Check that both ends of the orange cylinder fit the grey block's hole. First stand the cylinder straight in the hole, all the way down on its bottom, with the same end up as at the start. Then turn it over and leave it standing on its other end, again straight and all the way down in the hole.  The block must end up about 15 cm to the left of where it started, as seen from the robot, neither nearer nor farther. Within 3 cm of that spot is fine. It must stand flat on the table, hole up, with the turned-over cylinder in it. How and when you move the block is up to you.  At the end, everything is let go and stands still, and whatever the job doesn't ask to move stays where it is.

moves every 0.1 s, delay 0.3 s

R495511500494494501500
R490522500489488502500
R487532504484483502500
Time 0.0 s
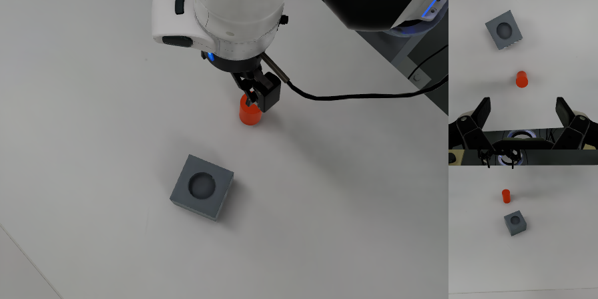C577 R503670314497600502433497574085e592611396

R489536510481481502500
R493536516480481502500
R498534518479480503500
R503532520479480503500
R505531521478480504500
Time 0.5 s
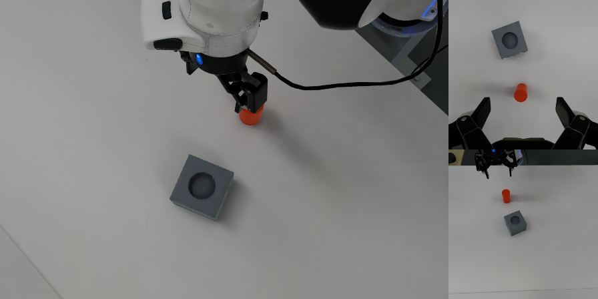C577 R497681313496599485421506561085e593611399

R508530523478480504500
R509529524479480505500
R511528524479480505500
R512527523479480505500
R514526522478480505500
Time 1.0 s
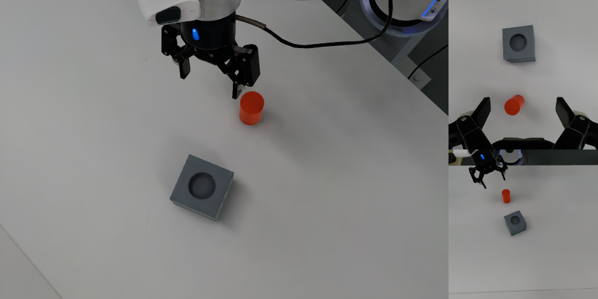C577 R496695320502592460408517536085e596610406

R514525521478480506500
R515525520478480506500
R517525518479480505500
R517525516479479504500
R515526514479479504500
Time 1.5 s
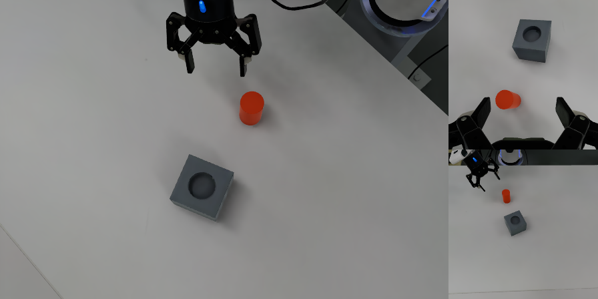C577 R499707330510579440402519508085e595610410

R509519508485485503500
R507519505486487503500
R506517502487487503500
R506516502487488503500
R502513503490490503500
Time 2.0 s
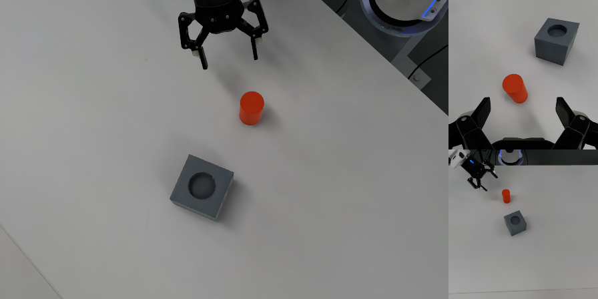C577 R505717337523566428403515483085e590611408

R499510502490491503500
R497506501490491502500
R496505500489491502500
R495506501489491502500
R494505500491492502500
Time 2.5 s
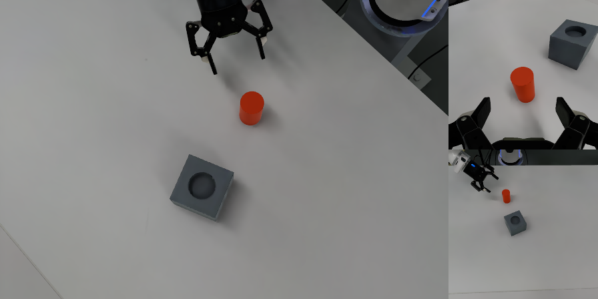C577 R509722338530558425405511470085e584612404

R495505500488489503500
R495505499484486503500
R494503499487488502500
R491504500491493502500
R491502499495496502500
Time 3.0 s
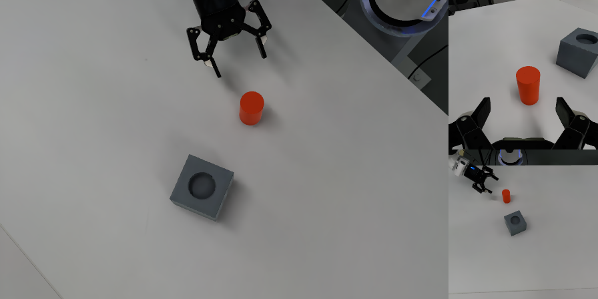C577 R511725338540548422410505457085e577615398

R492497497496498501500
R494493497496499501500
R494493497496499501500
R495495499
R497498500
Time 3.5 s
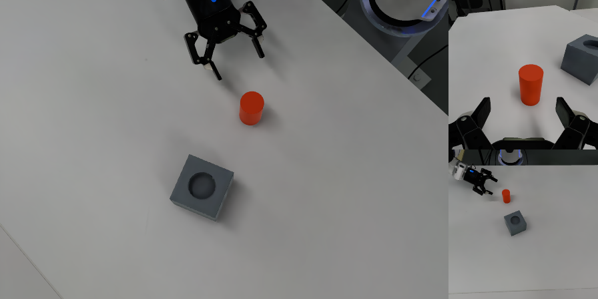C577 R510727339544545422413502451085e571619393

hold
hold
hold
hold
hold
